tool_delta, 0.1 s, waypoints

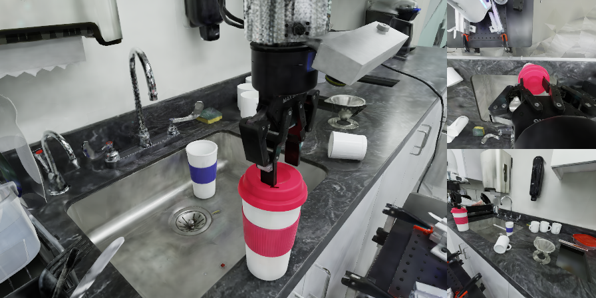R 73 216 332, 5 100 1, -67 4 -74, 51. Camera 410, -1 49 87, 100 2 0

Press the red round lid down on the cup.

R497506509496499501501
